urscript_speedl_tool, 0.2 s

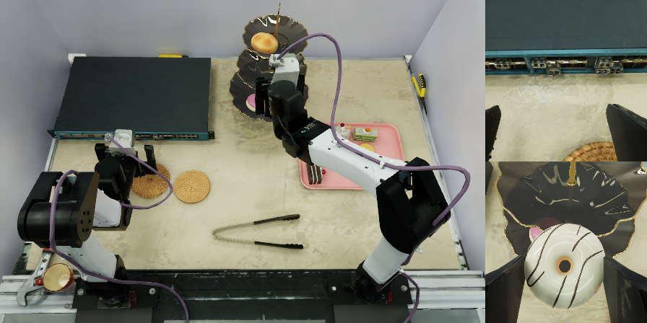R 95 756 599, -6 31 95, 100 -3 7, 63. L -291 900 512, 0 23 97, 100 3 -1, 88. Camera 954, 1 88 47, 100 -1 0

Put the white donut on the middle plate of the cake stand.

speedl(in_tool([0.016, -0.016, 0.113, 0.01, 0.00, -0.01]), a=5) # right
rq_move(104) # right
speedl(in_tool([0.000, 0.000, 0.000, 0.00, 0.00, 0.00]), a=5) # left
rq_move(0) # left
